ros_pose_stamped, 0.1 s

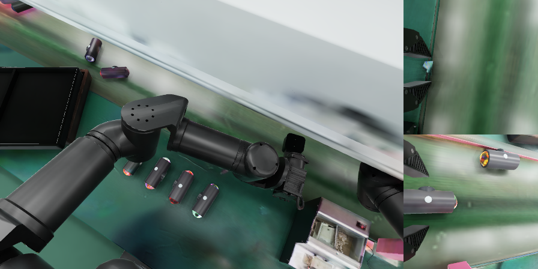R 571 -417 59, 11 -48 -87, -99 -2 -11, 75. L 426 -133 24, 7 -3 -100, 15 -99 4, 37. Camera 178 -1 780, 36 20 -91, 49 -87 0
right_pose: {position: {x: 0.5707, y: -0.4172, z: 0.0585}, orientation: {x: 0.681, y: -0.687, z: 0.214, w: 0.135}}
right_gripper: {position: 0.0754}
left_pose: {position: {x: 0.4256, y: -0.1335, z: 0.0245}, orientation: {x: 0.996, y: 0.075, z: 0.034, w: 0.020}}
left_gripper: {position: 0.0373}

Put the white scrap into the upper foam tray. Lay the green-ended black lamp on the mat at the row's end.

right_pose: {position: {x: 0.5708, y: -0.4190, z: 0.0515}, orientation: {x: 0.683, y: -0.687, z: 0.209, w: 0.135}}
right_gripper: {position: 0.0762}
left_pose: {position: {x: 0.4282, y: -0.1312, z: 0.0213}, orientation: {x: 0.996, y: 0.075, z: 0.039, w: 0.016}}
left_gripper: {position: 0.0367}
